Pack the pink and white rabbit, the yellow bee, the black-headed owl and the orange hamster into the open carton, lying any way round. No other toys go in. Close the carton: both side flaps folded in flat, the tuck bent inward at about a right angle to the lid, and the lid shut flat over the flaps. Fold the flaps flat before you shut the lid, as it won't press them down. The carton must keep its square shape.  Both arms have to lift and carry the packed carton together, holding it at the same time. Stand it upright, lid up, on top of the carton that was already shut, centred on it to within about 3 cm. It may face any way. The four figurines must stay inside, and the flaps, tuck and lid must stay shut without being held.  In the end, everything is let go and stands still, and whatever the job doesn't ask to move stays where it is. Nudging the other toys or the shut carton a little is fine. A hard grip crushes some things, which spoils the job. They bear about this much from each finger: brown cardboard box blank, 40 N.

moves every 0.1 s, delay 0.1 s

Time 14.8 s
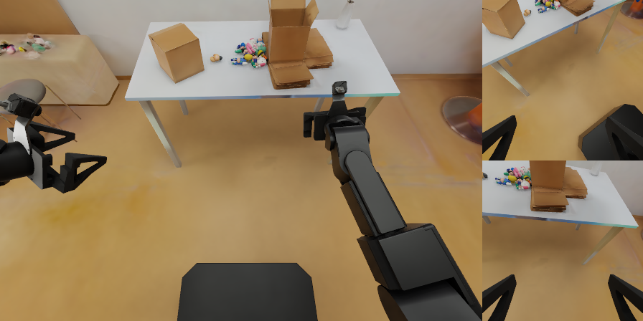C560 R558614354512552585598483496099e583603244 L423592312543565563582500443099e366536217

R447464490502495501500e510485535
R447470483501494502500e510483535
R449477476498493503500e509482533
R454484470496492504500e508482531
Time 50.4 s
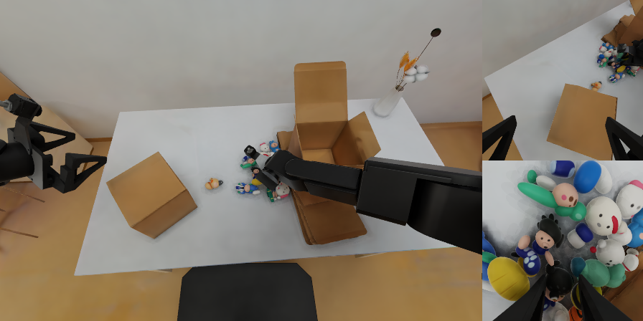C560 R524662329498595531564478574033e586579286 L424591312543565563582500443099e367536217

R498510491497501500492
R499510491498501500492
R499509492498501500492
R500509491498500499495
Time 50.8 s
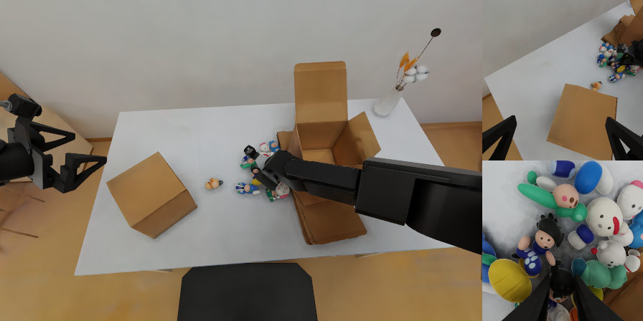C560 R524663330498595530564478573026e586579286 L424591312543565563582500443099e367536217

R500509491498500499495
R500505490498500500506
R500502489
R500499488
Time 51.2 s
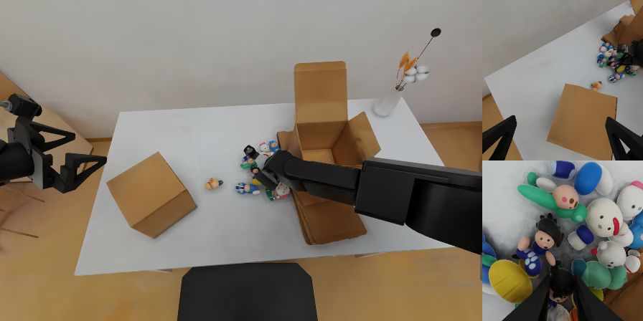C560 R523663329498595530564478573026e586579286 L424591312543565563582500443099e367536217

R498495488
R499492491
R500490494
R498487495
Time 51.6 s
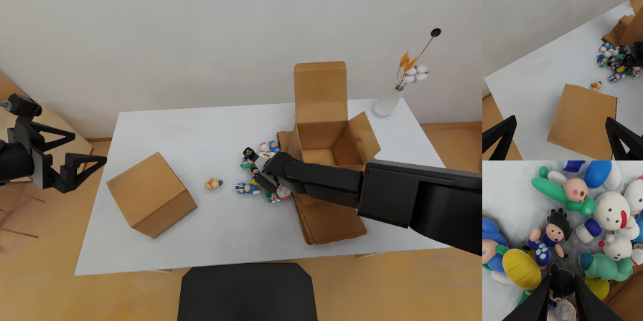C560 R523661326498596528564479574026e587579285 L424591312543565563582500443099e367536217

R497484496
R491476499
R487468501
R483466504
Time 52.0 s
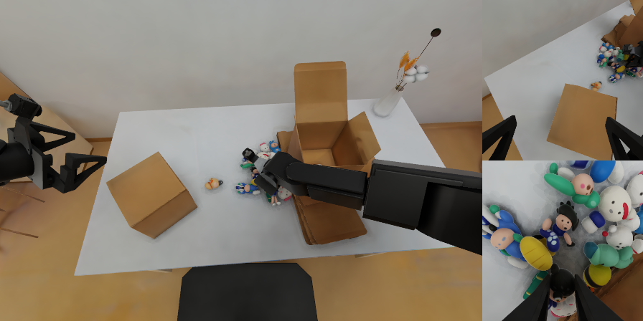C560 R522657322499597525565481574026e588579285 L424591312543565563582500443099e367536217

R484465509503499502500
R489475510503499501500
R493485508503499501500
R496491507
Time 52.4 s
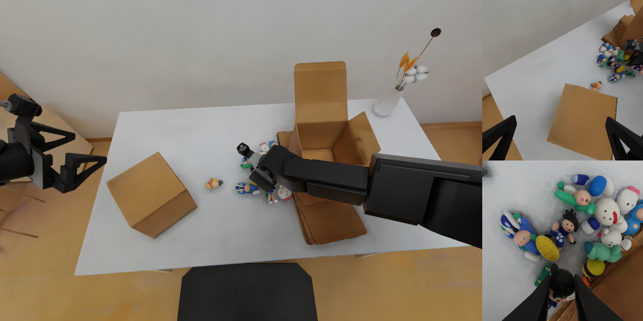C560 R519650322500597525564481574026e588577286 L424591312543565563582500443099e367536217

R496492506
R496492506
R496492506
R496492506
R497494505
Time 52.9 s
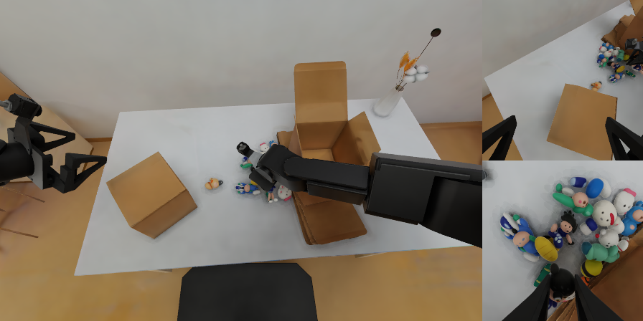C560 R519649323499596527564480574026e588577287 L424591312543565563582500443099e367536217

R498497502
hold
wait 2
R493480502503505503500
R485460503505510506500
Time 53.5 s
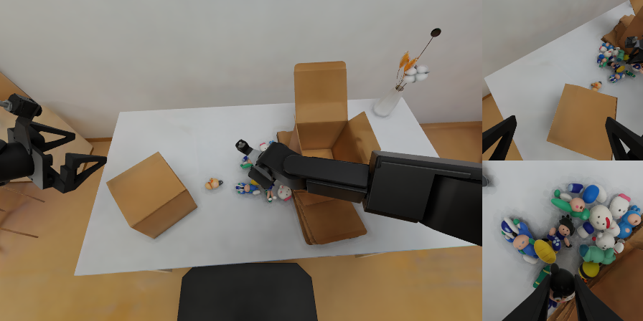C560 R518647324500596528566479572026e588576287 L424591312543565563582500443099e367536217

R476443504510515512500
R475436507514519515500
R484439504512520516500
R493445503509519514500e495491509
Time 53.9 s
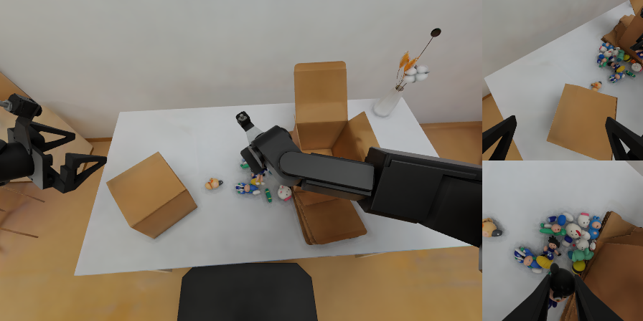C560 R513625329497589544585479548026e587576288 L424591312543565563582500443099e367536217

R513450505507517512500e509482511
R526447513508515510500
R542451512506516509500
R549456513505517508500e535469504
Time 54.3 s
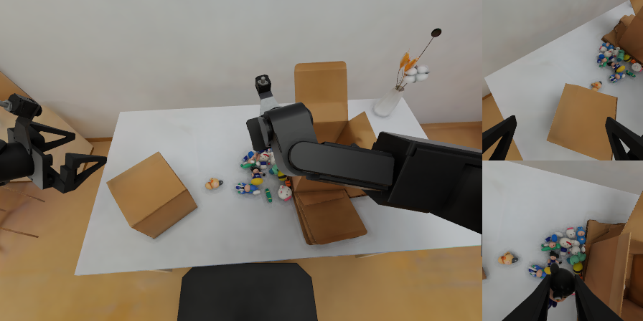C560 R518604331494584554597492522026e590571291 L424591312543565563582500443099e367536217

R551458514506515507500e538466501
R551460513506511505500
R556484504503506503500
R562497501503503500500
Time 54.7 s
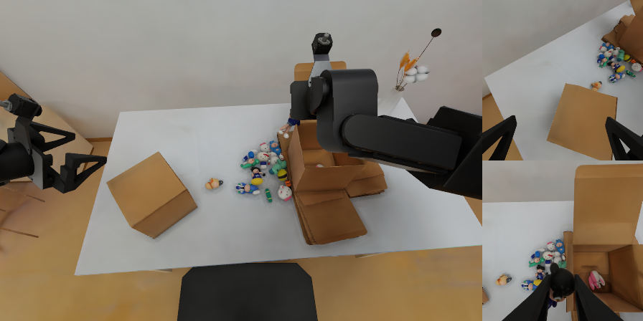C560 R537587338497577563600501504026e604561289 L424591312543565563582500443099e367536217

R561517495499502498500e548499454
R552530492496500497500e540500455
R534535495495501498500
R522546495490503499500
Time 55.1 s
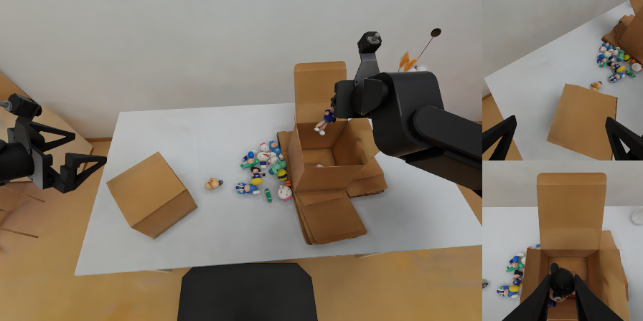C560 R557589339498575566600499504026e620560275 L424591312543565563582500443099e367536217

R513557497487503499500
R510560499487504499500
R507563498487504499500
R506564497486503499500
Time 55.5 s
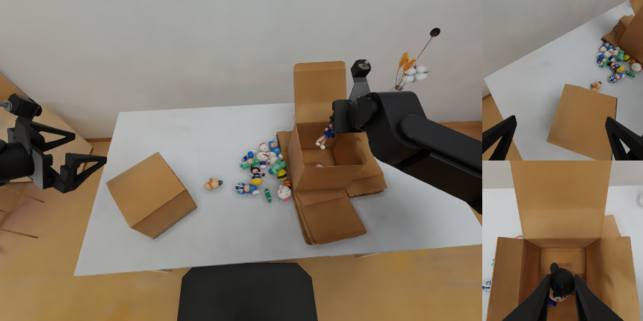C560 R560606339499583556600499503025e620565271 L424591312543565563582500443099e367536217

R508563497486503499500
R510561497487504499500
R509558494488503498500
R508556492489502498500
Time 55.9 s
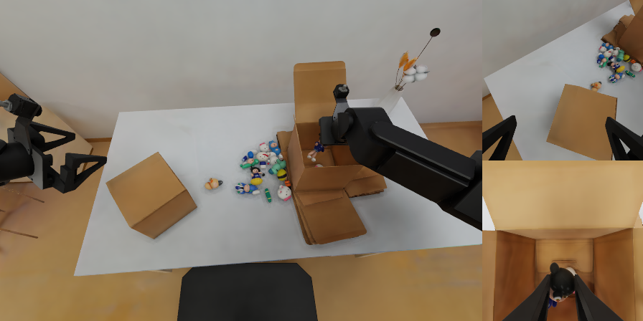C560 R560625341499589545600500502025e615570271 L424591312543565563582500443099e367536217

R506552489490501498500
R507551487491500498500
R506545487493500498500
R507541487494501498500
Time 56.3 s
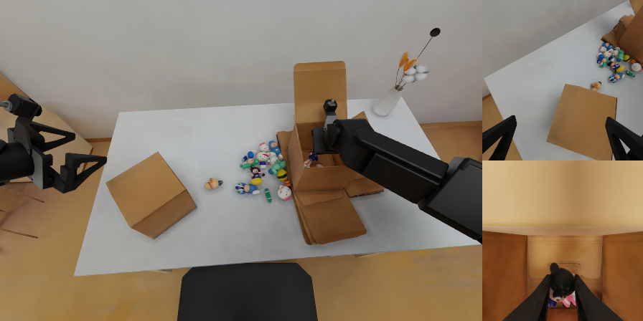C560 R560639342499592539600499503025e610575271 L424591312543565563582500443099e367536217

R505534487495501499500
R505530486495501499500
R506523487495501499500
R505517487496501499500
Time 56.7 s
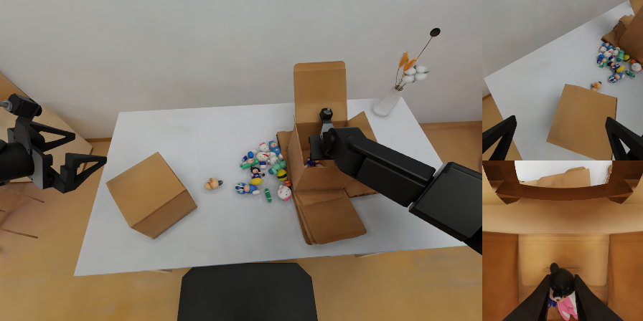C560 R561646341500593538600499503025e608577271 L424591312543565563582500443099e367536217

R504514488496501499500
R503513488496501499500
R503513488497500499500
R503513488497500499514
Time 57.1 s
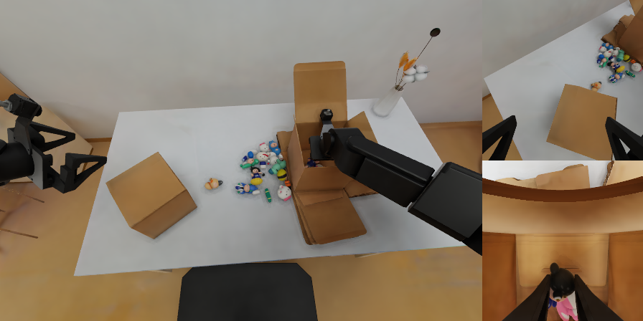C560 R561647341501593537600498503025e608577271 L424591312543565563582500443099e367536217

R503511489497501499514
R503506494498501500510
R501502499
hold
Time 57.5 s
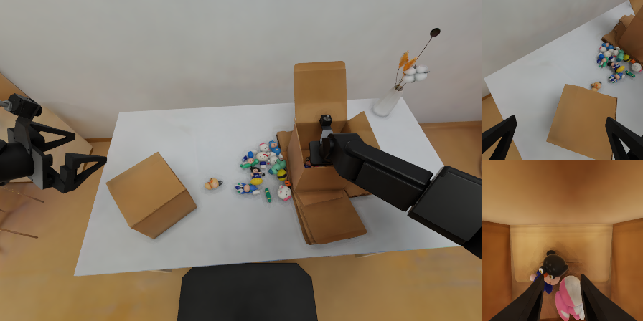C560 R561650339501594535600498502038e608578270 L424591312543565563582500443099e367536217

hold
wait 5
R498480501506498503500
R496460502513497505500
R487439501514496506500
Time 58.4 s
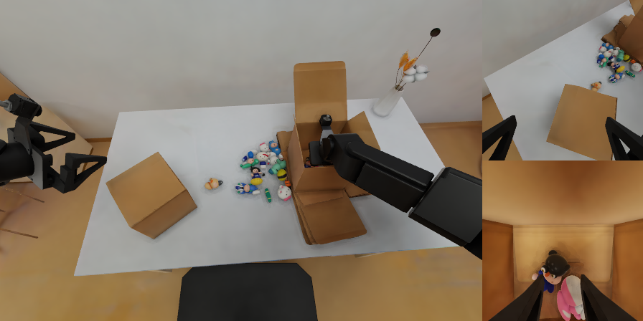C560 R561647338499592538600500503039e609578269 L424591312543565563582500443099e367536217

R480429503511496506500
R471421507511495506500
R470417511512495505500
R471416514514496505500
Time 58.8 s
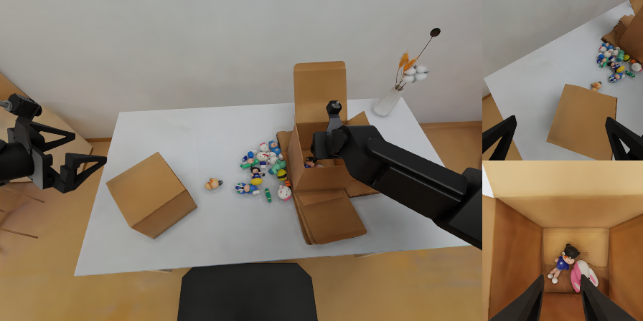C560 R555627336492588546600506506039e614574267 L424591312543565563582500443099e367536217

R471424509512496505500
R461445498508496504500
R452457495506497502500
R438479488502495501500
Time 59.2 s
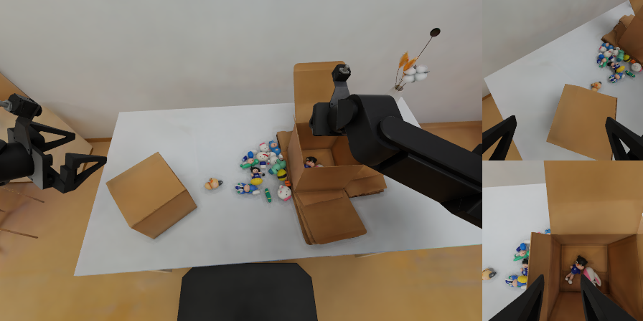C560 R546605337490583555600509505039e612570275 L424591312543565563582500443099e367536217

R437490488501495499500
R449513492497494491500
R459529500495492484500
R480545505493495480500
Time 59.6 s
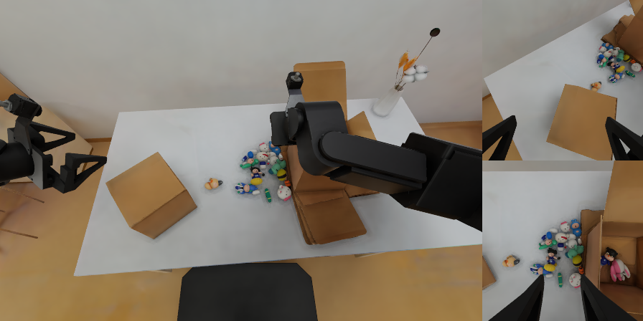C560 R523608330491587549599503512039e595571288 L424591312543565563582500443099e367536217

R492553505492497479500
R506559501491499479500
R513560499490501480500e471502509
R518557497490501482500e473502507
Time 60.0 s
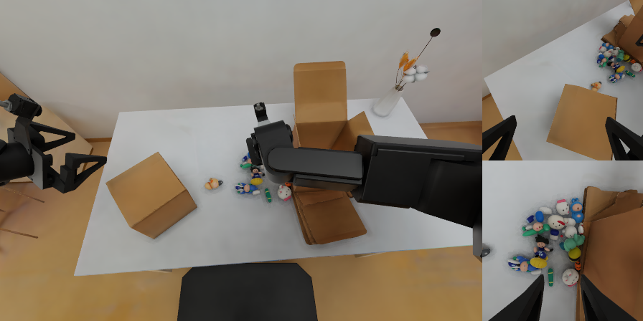C560 R520630329513593535596480518039e581572294 L424591312543565563582500443099e367536217

R518552500492500482500
R516540505491500485500
R514533507490499487500
R510517506495500492500
